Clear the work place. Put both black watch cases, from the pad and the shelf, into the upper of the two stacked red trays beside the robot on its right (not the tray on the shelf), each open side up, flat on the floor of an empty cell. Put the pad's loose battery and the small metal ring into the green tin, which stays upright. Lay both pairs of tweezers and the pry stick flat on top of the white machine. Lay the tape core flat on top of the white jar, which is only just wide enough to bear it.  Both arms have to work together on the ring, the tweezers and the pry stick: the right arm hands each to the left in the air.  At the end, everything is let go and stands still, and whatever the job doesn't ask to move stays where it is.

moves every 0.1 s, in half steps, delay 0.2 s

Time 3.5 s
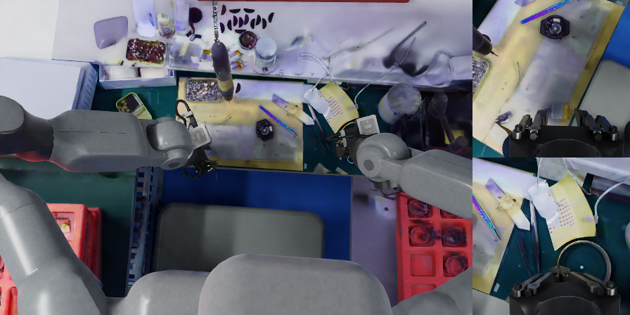C579 R570830325495595532596496526002e634700264 L493830319526596512537502407038e402702300

L498502502500500500485e515484511
L498502502500502502485
L498502500500500500485
hold
hold
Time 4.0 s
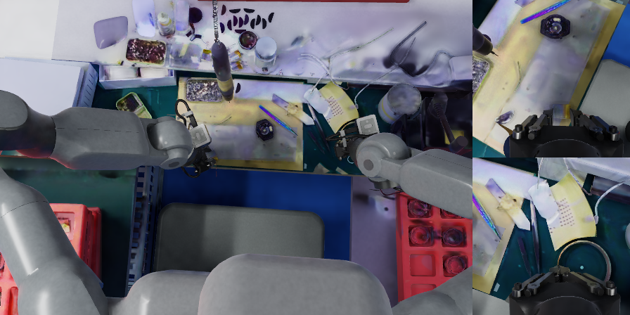C579 R569830325495595532596496526002e633700264 L493830319526596512537502407028e403700301

hold
hold
R500484500 L500482500
R500466500 L500464500
R502424504 L481428513500510500490
R502392506 L463402526500520500490e477388487
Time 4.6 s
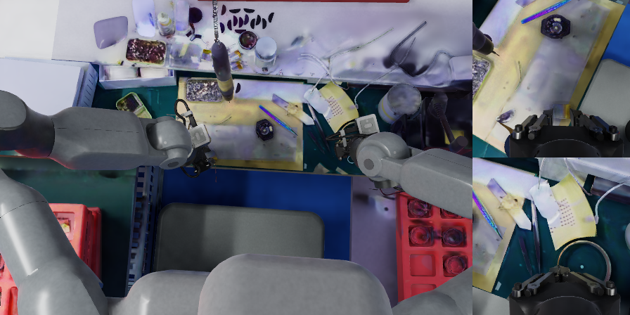C579 R569829325495595531596496527002e634698263 L492828319525596512537502407028e402698301

R511372522 L424426555502536500490e483386485
R521368529 L397464571502552500490
R557398557e516450457 L368490582502552502490
R586432578e509456472 L372490588502552502490
R608470587 L370492588502550504490
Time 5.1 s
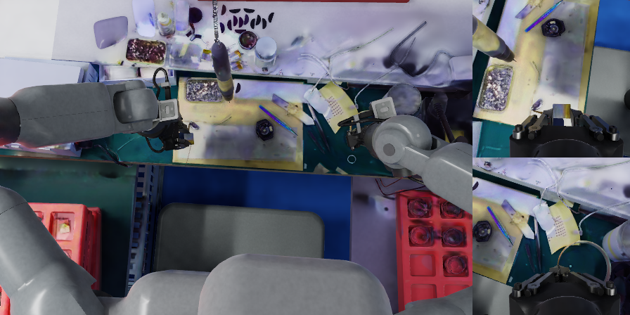C579 R572803327495595530596497528002e639689253 L477813327529596502504501400028e398679297

R604492585 L374490590502552502490e496512500
R579504556 L384506581502548502490e500536506
R552500538 L395524575504542500490
R521500517e489470519 L440536543502524502490
R510500508e489466519 L477540523500506502490
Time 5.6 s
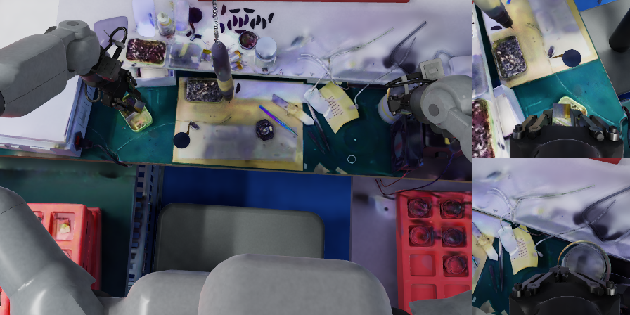C579 R593798344495595532596496527002e639681252 L446814344527596488456502410028e398680298

R504496504 L500522504
R502498504 L500504504
L504494506
L506494502
L506494500
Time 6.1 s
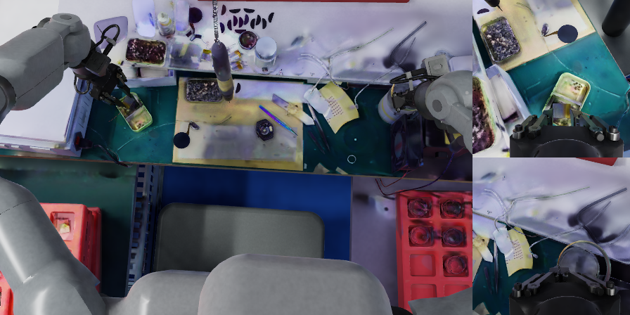C579 R595798345495595532596496527002e637677255 L440820348525596487450501413028e401686301

L504494502
L504496500
hold
hold
hold
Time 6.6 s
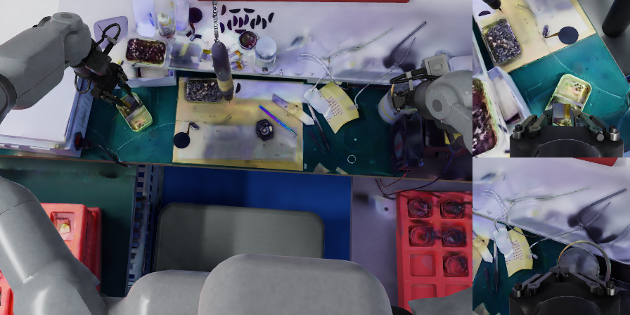C579 R594798346495595532596496526002e637677255 L441820348526596487449502414028e402686301

hold
R502516498 L500516498
R502532494 L498530498
R502542490 L496540496
R500542492e482482535 L496538500
R500528496e480472535 L498526502
R504512498 L498514502
R502502500500498500514 L498504504502500500514
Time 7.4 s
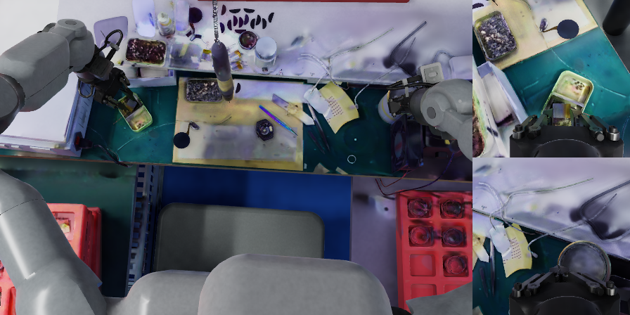C579 R594806345495594532597497526002e635677259 L441827347526596486449501414028e404690302

R500500500500500500512 L500502502502500500508
R502500500500502500509e489480513 L500502500500500500505
Re489480513
R502496502
hold
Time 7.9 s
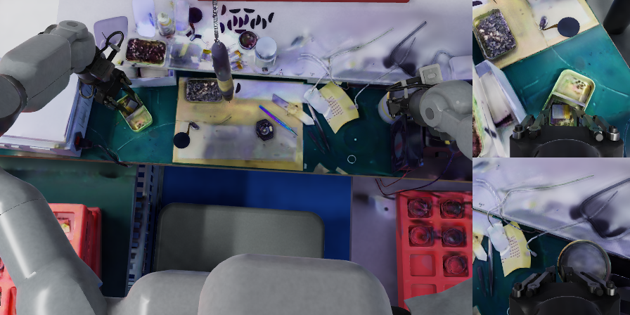C579 R595807345495595532597496526013e633674262 L441828348526596487449502414036e404691303

hold
hold
hold
hold
hold
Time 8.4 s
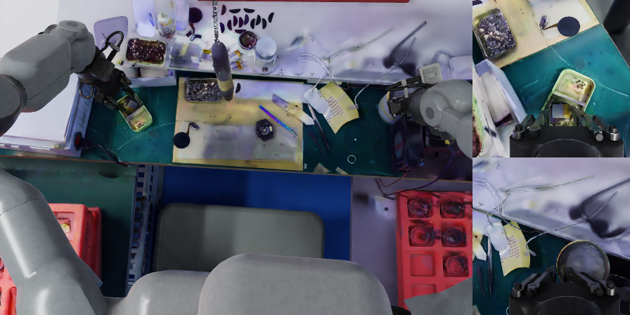C579 R595807345495595532596496526013e633673262 L441828348526596487449502414036e404691302

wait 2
R500482500 L500480500
R500464500 L500458500
R474448497500492500500 L512418489500494498500
R450444494502486500500e484448503 L527390475500488494500
R411490490502476502509e464458542 L560392447497480486491e425444433
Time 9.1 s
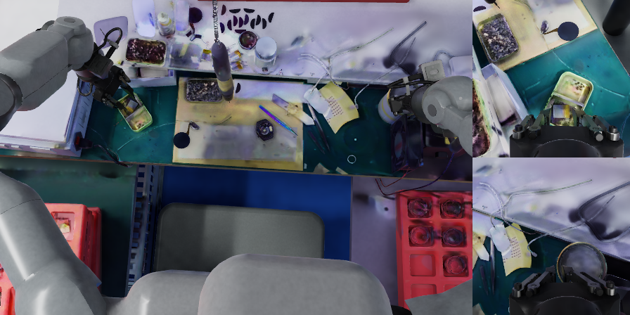C579 R594802344495595531596496527013e632671262 L441822347526596487450502413036e401687300

R387538485502466500509 L585408424495472482491e418466422
R377568472498462500506 L600418407493466478493
R372572468498464500500 L606418409495466476500
R373568472500464500500 L600430407495466476500
R370568468498464500500 L598438407495464476500e438528411
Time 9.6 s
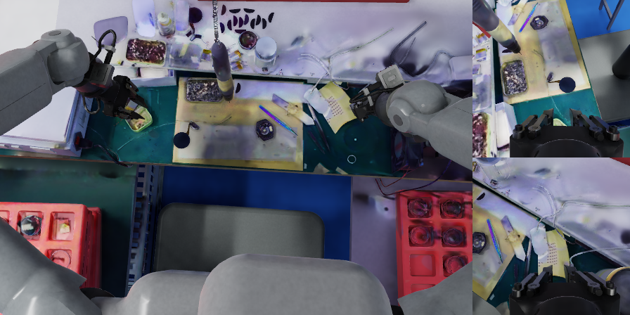C579 R570805343486594532587496549021e624668273 L457797334540591493475504403027e385676284

R376566470498466500500 L573458429495474482500e455532430
R381562475500466500500 L554472448497486486500
R415546480500476500500 L525486477500492494500
R443530485500484500500 L507496488
R474514493500492500500
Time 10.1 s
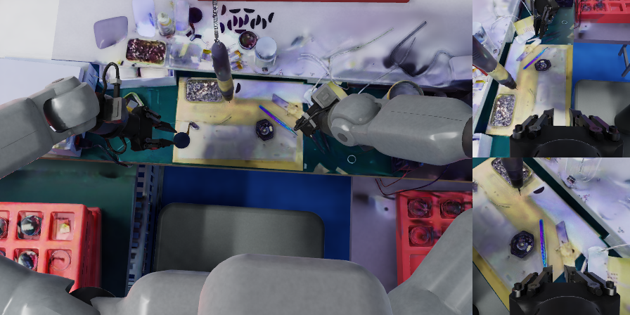C579 R540820337477593527569496572021e609676291 L475785319555584502500503400026e373680267

R490506498
hold
hold
hold
hold
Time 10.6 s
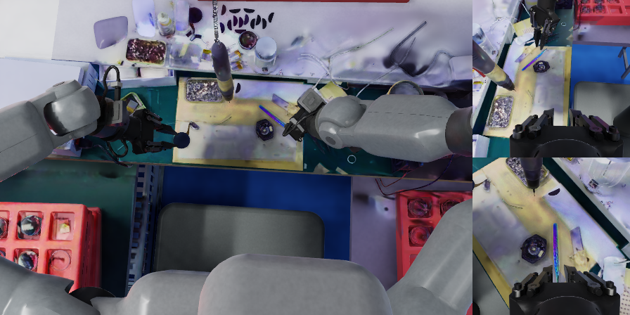C579 R536823336476593526565496575021e604679295 L475785318555584502500503400026e373680267

R494514502
R490526506
R488534507
R488534507
R492526504
R496516502
R498508502
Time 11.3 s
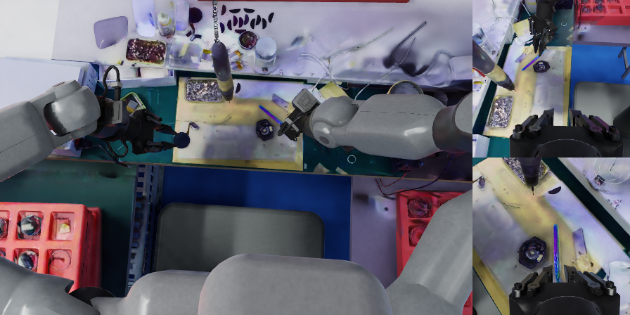C579 R533829338476593526565496575021e601683297 L475785318555584502500503400026e373680267

R498504500
R498502500500500500485
R498502500500500500485
R500502502500500500491
hold
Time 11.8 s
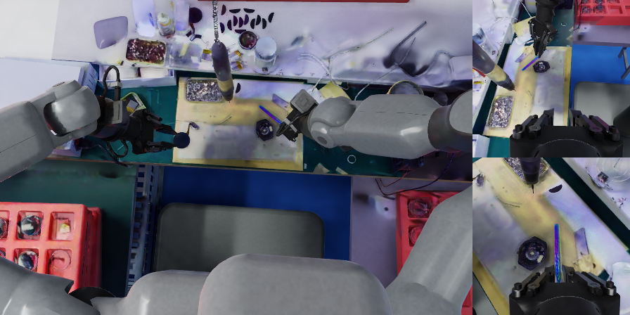C579 R533831338476593526565496576013e600685298 L475785318555584502500503400026e373680267

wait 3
R500486498
R500470496
R487434489500494500490
R473408481500488500490
R437410469502474502490
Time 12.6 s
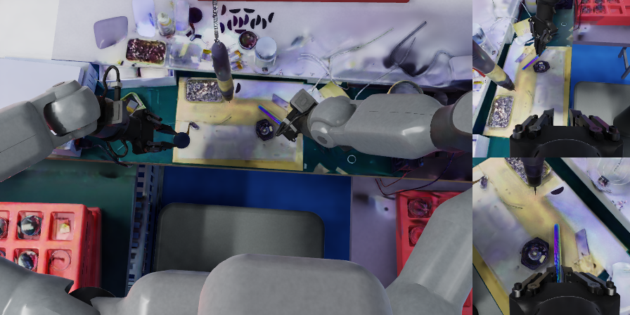C579 R532827337476594525564496576011e600682297 L475785318555584502500503400026e373680267

R410424458502462502490
R394436449500456500490
R390436455502454500490
R386438461502454500490
R386440465502454500490
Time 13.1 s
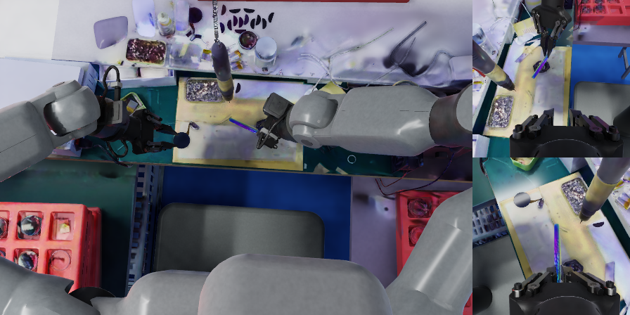C579 R514809327469594517540497591010e595669298 L475785318555584502500503400026e373680267

R391444473502458500490
R397448481502462500490
R425464489502472500490
R452476496502484500490e472496505
R482490499502494500490e494502502
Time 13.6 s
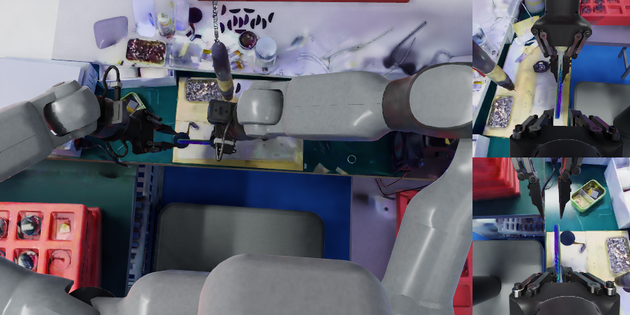C579 R487796318465593505505497600010e578661302 L475785318555584502500503400026e373680267

R492496500
hold
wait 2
L512514501
L522526503500502500500
L526534499
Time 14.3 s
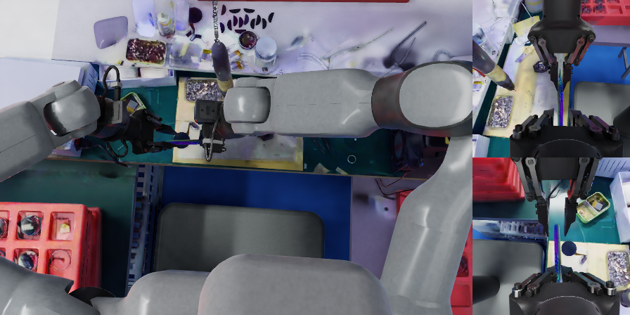C579 R483794318465593504500496600010e575660302 L476785318555584503501503400026e373680267

L524534503
L516524499
L508512500
L504504502500500498480
L502502502500500498480
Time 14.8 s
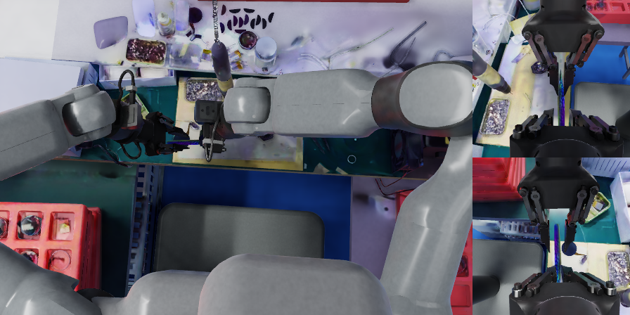C579 R483794318465593504500496600010e575660302 L481792318555584502500503400026e377682274

L500502500500500500488
hold
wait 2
R500498500500500500514
R500498500500500500510
R508486500500502500508
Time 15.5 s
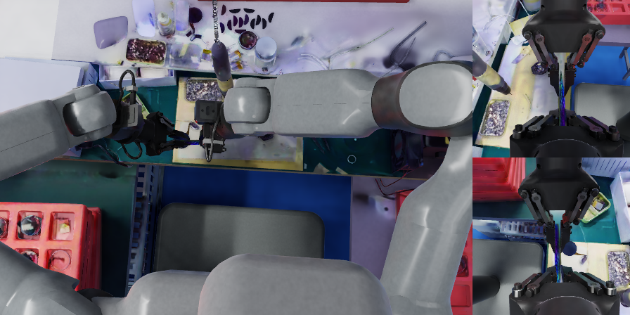C579 R483794318465593504500496600011e575660302 L481792319555583502500503400011e377682275

R516474501
R557488511500522500500 L486496507500498500490
R591510520500542500500 L471494515500496500490
R619536515498552500500 L433488533500488500490
R623546514498556500500 L408484546500484500490
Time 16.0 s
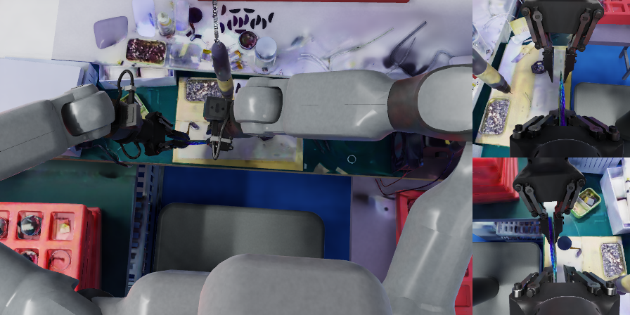C579 R490791320465593509511495599019e582659299 L479792319555583502501502400011e376682273

R625554510496556500500e575524473 L388482557502480500490
R623556510496554500500e569526471 L383480559502478500490e467524425
R625560512498554500500 L379482560502478500490e473530433
R621562513498554500500 L379482560502478500490
R621566509496554500500 L376486556502480500490
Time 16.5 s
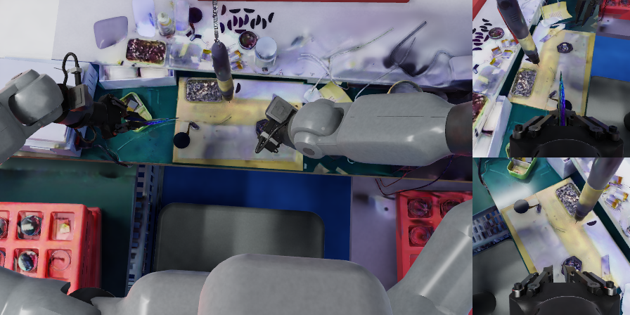C579 R521803326473593524556495582019e602665293 L454788331554583510516502401011e369684259

R619566511498552500500 L374490554502482500490
R615564511498550500500 L372496550500482502490
R607562509496546500500e550554466 L370500548500482502490
R578546506498532500500e537542472 L368506544502484500490e500518498
R550530504500522500500 L365516536502486500490e502522508
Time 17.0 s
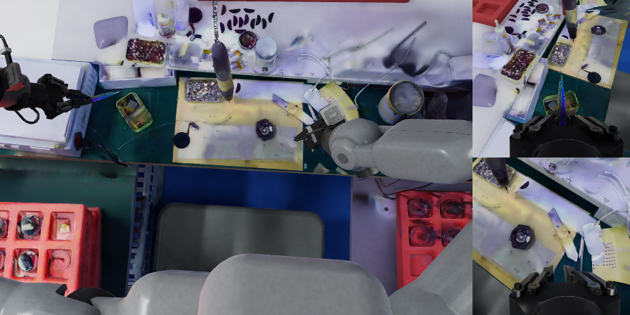C579 R549818330486593533587496549019e615676286 L423786344552583518531502405011e367687252

R522514501498510500500 L371518532500486500490
R508506500 L379516531500488502490
L415510526500492502490
L441510513500494502490
L474506505e502510504
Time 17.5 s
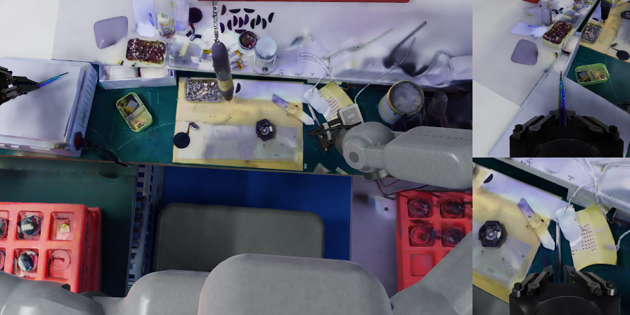C579 R558823331490594534593496537019e620681282 L392789353550583524541502409011e368690255

L492502500
hold
hold
hold
hold
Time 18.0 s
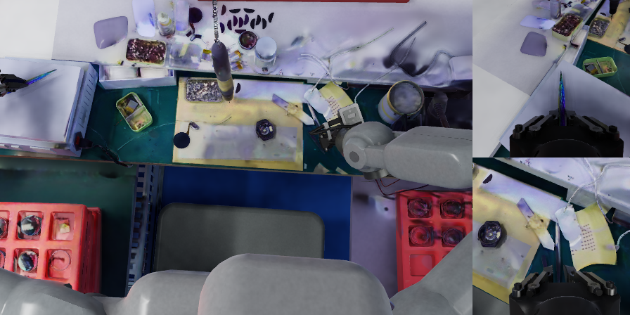C579 R558823331490594534593496537019e620681282 L387790354549583525542503409011e369691258

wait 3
R500516502 L498518502
R500530504500502500500 L496536504
R498538506 L496530502
R494538508 L496516500
R494526506 L500504504500500500514
R494514504 L502502504500500500512
R494506504 L502500504500500500510
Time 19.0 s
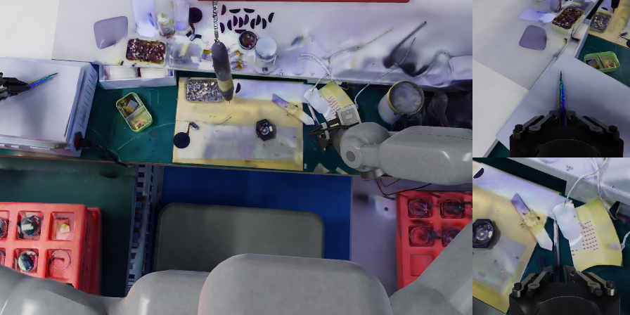C579 R558830332491594534593496536019e618686285 L387795354549583525542502409011e369692260

R496504504
R498502502502500500486
R498502502502500500486
R496502500500500500492
hold
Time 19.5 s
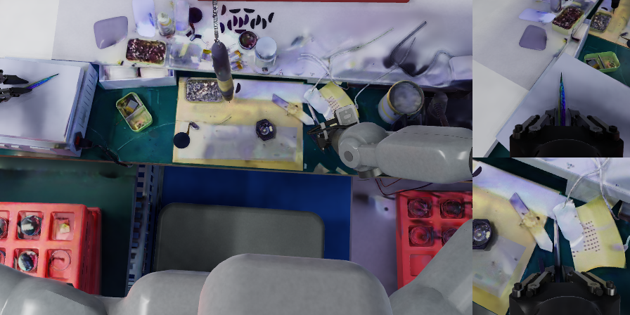C579 R558832333491593534593496535011e617687286 L387795354549583525542502409022e370692260

hold
hold
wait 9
R498484496 L502482500
R498466496 L504466498
R476430491502488500500 L544458490502506500500
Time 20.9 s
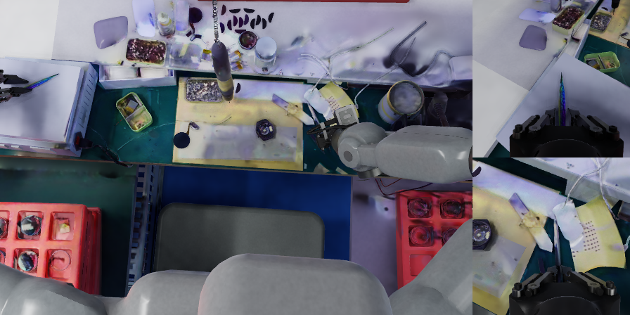C579 R558831333491594534593496535008e617686286 L387795354549584525542502409022e369692260

R455406486502476500500 L581458480502512498500
R413414480502458502500 L621468474502516496500
R387432479502444502500 L631482470500518498500
R371444474502438500500 L638490460500520498500
R371446478502438500500e442468541 L634488460502520498500e495514482
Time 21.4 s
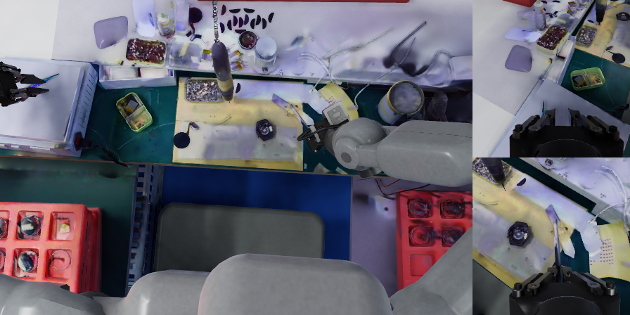C579 R545815328483594531583497556008e616676285 L403787350550584522536502407022e367690253

R369450478502440500500e432468541 L630490452500520498500e497516486
R367450482502442500500 L630492450500518498500
R367452484502442500500 L628496444500520500500
R367454490504442500500 L627496440500520500500
R373458492504446500500e389462535 L627496436500520498500
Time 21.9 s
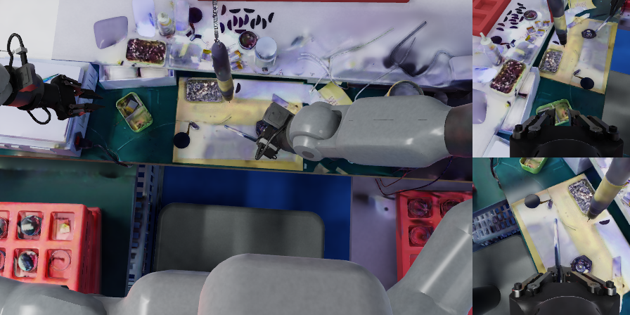C579 R513803321469594517542498591008e599667295 L436785339553584514521502402022e367692251

R377460492504450500500e391466527 L623498432500522498500
R412472498504464500500 L615500433500520500500e509520524
R442482501502476500500 L607500437500518500500e511526528
R474492501502490500500 L580498454500514498500
R490494504 L551498472500510498500
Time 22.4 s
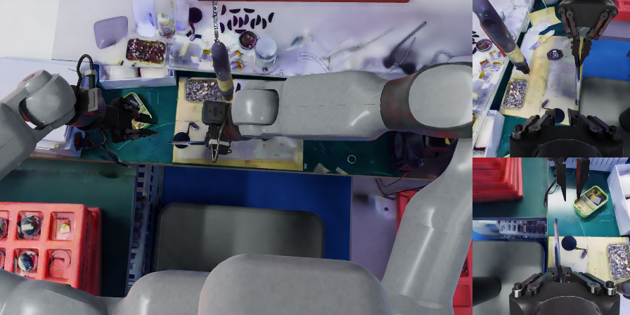C579 R485794318464593504502497600008e578661302 L466785324554584505506502400022e368694257

L522498489
L508498494
hold
hold
hold
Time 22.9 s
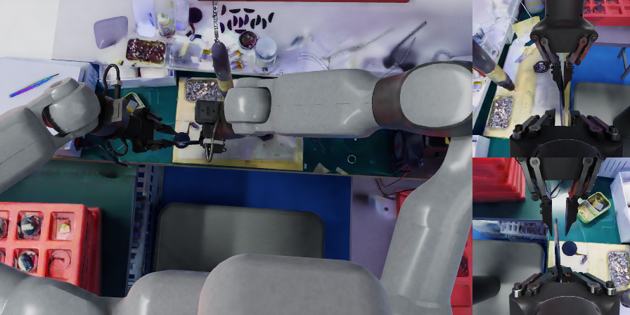C579 R483793318464593504500496600008e575660302 L475785319555583502500502400022e370696261

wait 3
L510512500
L520524499500498500500
L526532495
L524534495
L516522497
L506512498
L500506502500498500484
